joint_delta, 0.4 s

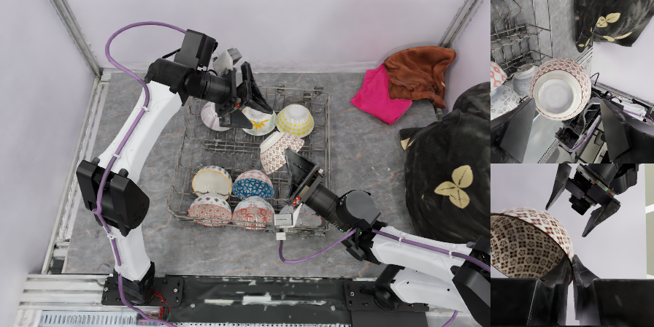R joints 47 66 17 59 -6 -102, 255 -49 281, 57 80 18, -29 -1 96, 5. L joints -23 108 114 -58 44 -39, 347 21 304, 14 -81 -57, -5 -58 81, 73. Camera -143 26 978, 48 2 -88, 2 -100 -2

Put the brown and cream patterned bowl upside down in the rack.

R501496499522501502495 L500500500500500501501
